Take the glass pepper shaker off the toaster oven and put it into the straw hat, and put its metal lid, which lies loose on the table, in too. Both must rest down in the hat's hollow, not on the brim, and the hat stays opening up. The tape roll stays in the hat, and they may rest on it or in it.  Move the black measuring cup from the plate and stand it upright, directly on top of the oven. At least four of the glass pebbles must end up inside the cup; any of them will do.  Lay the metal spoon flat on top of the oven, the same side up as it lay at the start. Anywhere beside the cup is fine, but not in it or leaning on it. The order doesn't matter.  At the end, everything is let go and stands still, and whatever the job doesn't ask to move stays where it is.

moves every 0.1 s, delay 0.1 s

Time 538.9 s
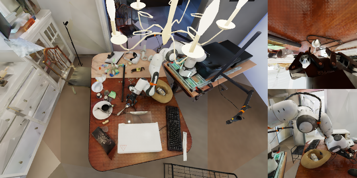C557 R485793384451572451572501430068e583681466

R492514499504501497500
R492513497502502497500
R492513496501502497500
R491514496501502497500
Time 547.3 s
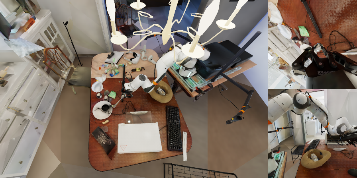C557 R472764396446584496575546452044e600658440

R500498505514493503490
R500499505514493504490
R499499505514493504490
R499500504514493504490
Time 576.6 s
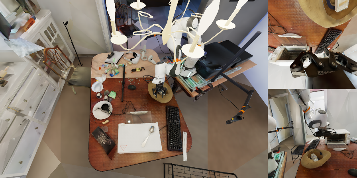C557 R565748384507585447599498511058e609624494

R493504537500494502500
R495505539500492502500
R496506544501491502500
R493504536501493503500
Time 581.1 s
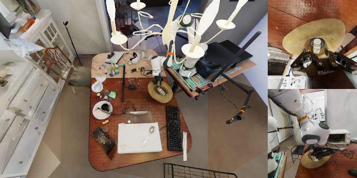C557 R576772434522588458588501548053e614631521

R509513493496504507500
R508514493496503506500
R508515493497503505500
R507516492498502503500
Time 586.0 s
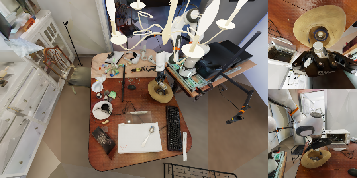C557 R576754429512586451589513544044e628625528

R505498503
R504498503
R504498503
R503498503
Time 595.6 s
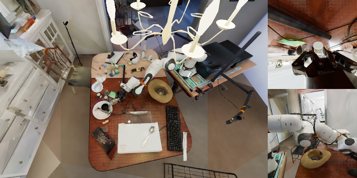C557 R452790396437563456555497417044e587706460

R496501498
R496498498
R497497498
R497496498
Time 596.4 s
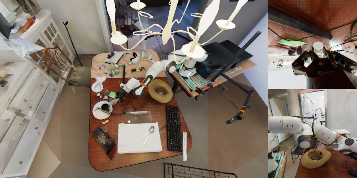C557 R450791395435563457554498416044e589711457

hold
R500501502
R500500502
hold
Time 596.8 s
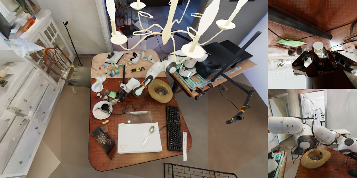C557 R450791395435563457554498416043e590712456

hold
R500501502
R499502502
R499504502
R499505502
R500505501
R500503499
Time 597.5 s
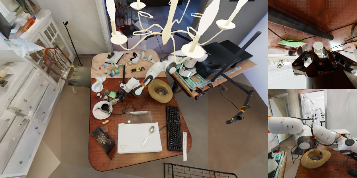C557 R450792396435563457554497416043e590713456

R501502498
R500500497
R500500497
hold
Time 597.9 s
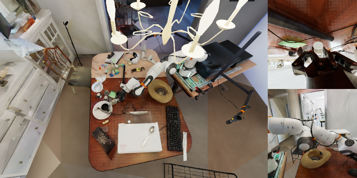C557 R450792396435563457554498416043e591715456

hold
hold
hold
hold
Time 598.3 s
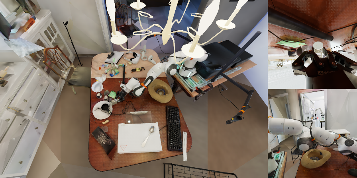C557 R450792395435562457554498416043e592716455

hold
hold
hold
R501501501
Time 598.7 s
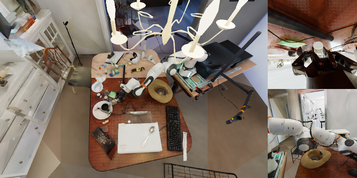C557 R450792396435562457554498416043e592717455

hold
R501502501
R501502501500500499490
R501502501
R501502501e501502500
R501502501e501502500
hold
R500500497501499499514
R500500497501498499510
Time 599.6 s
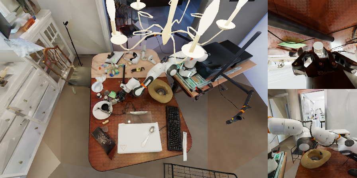C557 R450793396435563457553498415043e593717455

R500499498500499500510e500501502
Re499500502
R501503500
R501503502
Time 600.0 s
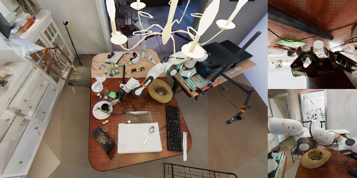C557 R450792395437564456555498417053e593717455

R500502503e499500502
R499500503
hold
hold
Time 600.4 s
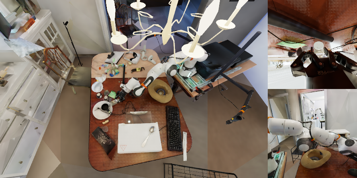C557 R450793396436563457554498416053e593718455

hold
hold
hold
hold
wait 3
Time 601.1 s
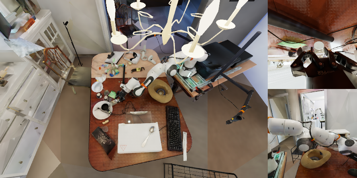C557 R450793396435563457554498416053e593718455

hold
hold
hold
hold
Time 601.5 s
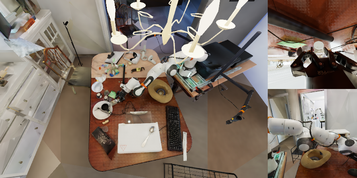C557 R450793396436563457554498416053e593718455

hold
hold
hold
hold
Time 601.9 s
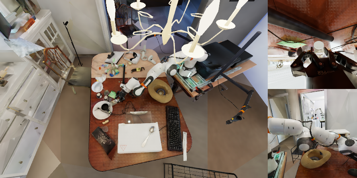C557 R450793396436563457554498416053e593717455

hold
hold
R500500500500500500506
R500500500500500500506
R500500500500500500505
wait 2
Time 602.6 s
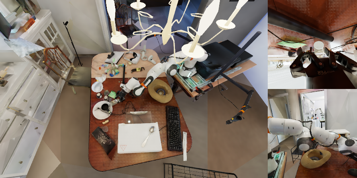C557 R450793396436563457554498416060e592717455

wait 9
R502499500
R504498501
R506497501
R508495500
R507496500
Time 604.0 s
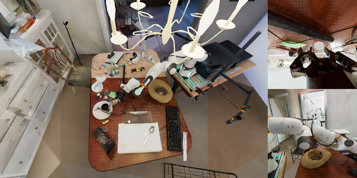C557 R451793397435563457554499416060e591713456

R506497499
R504498499
R503499499
R503500499
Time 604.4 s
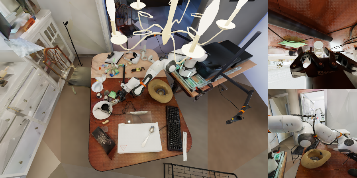C557 R452792397435563457554498416060e588708457

R502500499
hold
hold
hold
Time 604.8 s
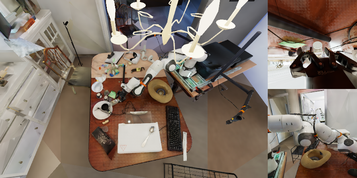C557 R452792396436564457554498416060e588707458

hold
hold
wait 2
R499500500500500500460
R499500500500500500460
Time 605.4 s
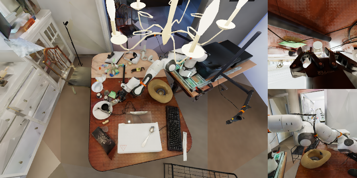C557 R452792397436563457554498416058e588706458

R499500500500500500460
R499500500500500500460
R500501499500500500460
R500501499500500500460
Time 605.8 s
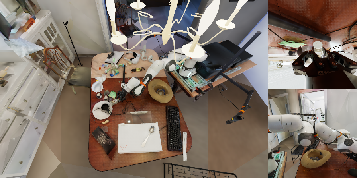C557 R452791397436563457554498416040e588706458

R500501499500500500460
hold
hold
hold
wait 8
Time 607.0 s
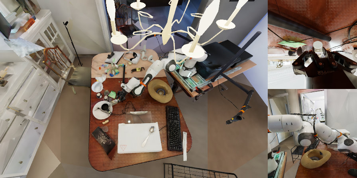C557 R452791396436563457554498416040e588707458

hold
hold
hold
hold
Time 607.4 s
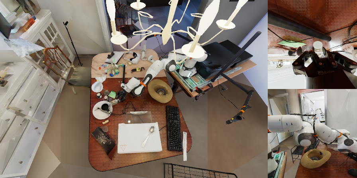C557 R452791396436563457554498416040e588707458

R499500501
R499500501499502501490
hold
R498499501
R498499501499502502490
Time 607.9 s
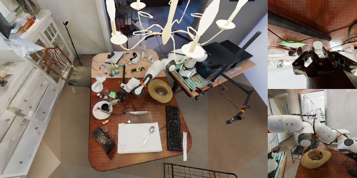C557 R452791396436563457554497416040e588707457

R498499501499503502490
R498499501499503503490
R498498501499503503490
R498498501499503503490
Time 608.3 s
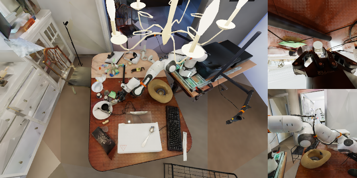C557 R452791396434562457553497415040e589709457

R497498501498503503490
R497498501498503503490
R496498500499503503490
R495498500499502502490
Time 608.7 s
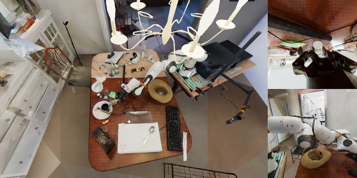C557 R451791396433561458551497414040e590711456

R493499500
R494499500
R496499500
R498499500
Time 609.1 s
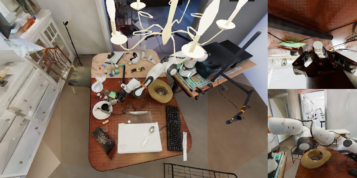C557 R450791396431560459549496413040e593716454

R498499500
R498499501
R498499501
R498499502e498498502
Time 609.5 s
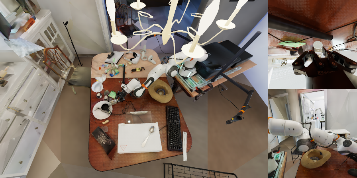C557 R450791396431559458549496413040e595720454

R499500502
hold
hold
hold
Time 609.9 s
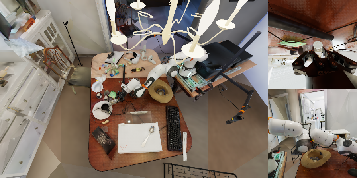C557 R449791396431559459550498413040e595721454

hold
hold
R501499498
R501499498
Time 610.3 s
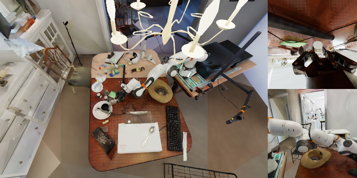C557 R449791396431559459549497413040e595720454

R501499498e498495499
Re499497499
hold
hold
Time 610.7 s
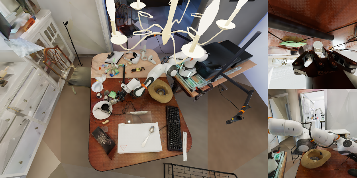C557 R449791396431559459549497413040e594719454

hold
hold
hold
hold
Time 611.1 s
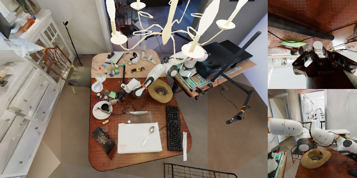C557 R450791396431559459549497413040e594719454

hold
hold
hold
hold
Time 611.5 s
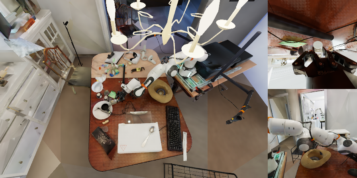C557 R450791396431560459550497413040e594719454

R499499500500500501518
R499499500500500501518
R499499500500500501518
R500501501500500501511
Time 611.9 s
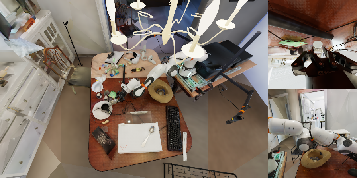C557 R449790396431559458550497413051e594719454

R501504502
R502506502
R502505502
R501503501
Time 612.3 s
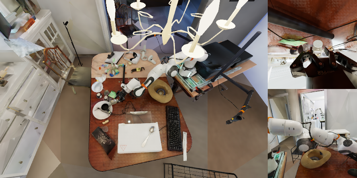C557 R449791396431559458550498414058e594720454

hold
hold
hold
R501503500
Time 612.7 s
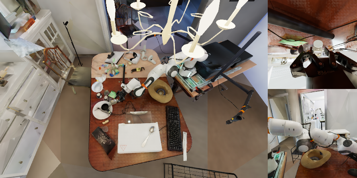C557 R449790396430559458550498413058e595720453

R502504500
R501504501
R500502501
hold
